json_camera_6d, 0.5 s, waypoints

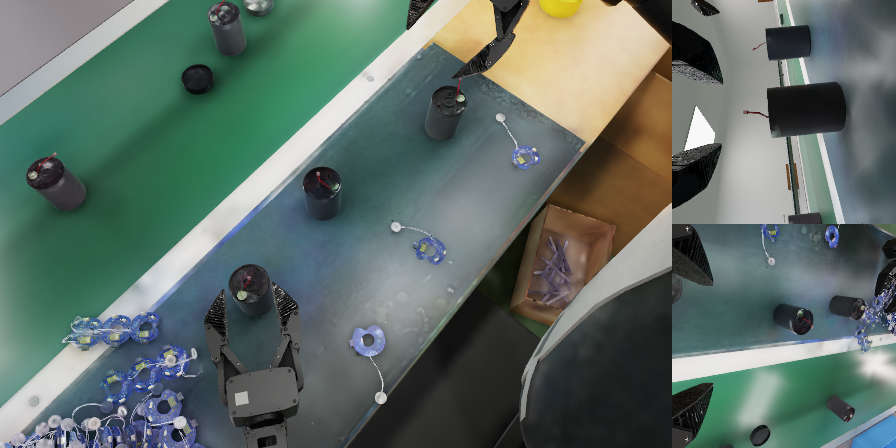R 133 -244 758, -61 57 55, -67 -74 1, 92. L -114 88 678, -21 -84 51, -97 13 -19, 59. Camera 792, 0 -39 -92
{"right": {"position": [0.133, -0.244, 0.758], "rotation": [-0.411, 0.361, -0.837, -0.674, -0.738, 0.013], "gripper": 0.092}, "left": {"position": [-0.114, 0.088, 0.678], "rotation": [-0.092, 0.534, 0.840, -0.974, 0.128, -0.188], "gripper": 0.059}}

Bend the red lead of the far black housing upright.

{"right": {"position": [0.177, -0.251, 0.827], "rotation": [-0.271, 0.735, -0.621, -0.945, -0.327, 0.026], "gripper": 0.092}, "left": {"position": [-0.114, 0.088, 0.678], "rotation": [-0.088, 0.539, 0.838, -0.975, 0.127, -0.184], "gripper": 0.060}}
